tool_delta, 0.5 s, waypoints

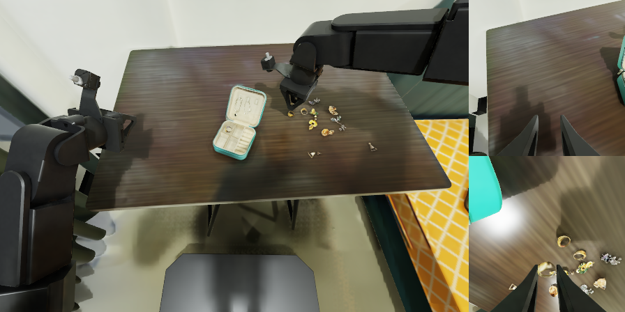R 161 414 405, 2 100 2, 56 -3 83, 19. L -236 360 303, 22 57 79, 96 0 -27, 24. Base. Camera 486, 0 86 50, 100 0 0

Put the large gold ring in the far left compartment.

R515419492497502493490 L500500500500500500501 B500500500
